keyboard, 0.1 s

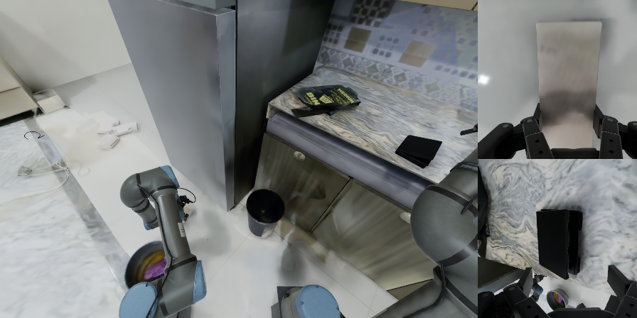R 752 426 449, -40 81 43, 55 59 -59, 88. L -393 1361 615, 0 100 0, 92 -1 -40, 56. Camera 535, 1 75 66, 100 -2 0

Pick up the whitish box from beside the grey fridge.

L> d12 s4 q3 x1
